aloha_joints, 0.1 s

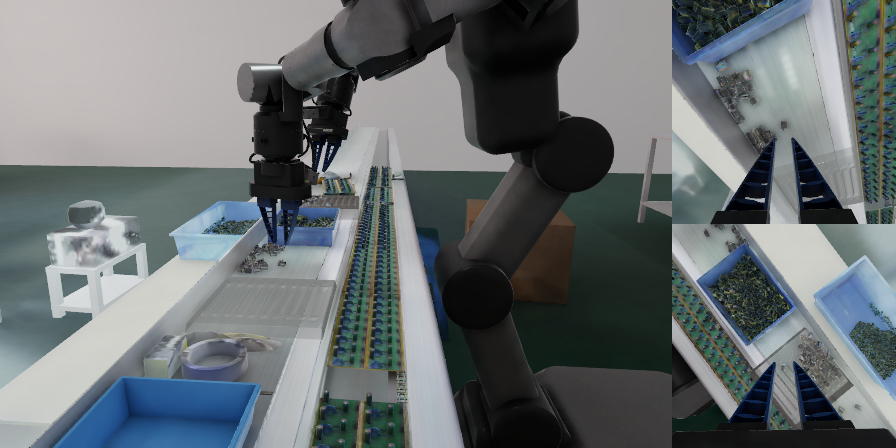R joints -59 -76 68 -114 105 -53 91, 367 -194 135, 19 26 -95, 82 -58 0, 24. L joints -58 47 -63 -85 -113 -76 -29, 394 201 56, 0 0 -100, -94 34 0, 21. Camera 203 1094 311, 9 -97 -24, -100 -10 0
[-1.007, 0.828, -1.093, -1.480, -1.965, -1.335, -0.500, 0.21, -1.021, -1.323, 1.184, -1.991, 1.839, -0.931, 1.597, 0.24]

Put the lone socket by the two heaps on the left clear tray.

[-0.995, 0.795, -1.111, -1.445, -1.985, -1.309, -0.497, 0.21, -1.021, -1.323, 1.184, -1.991, 1.839, -0.931, 1.597, 0.25]
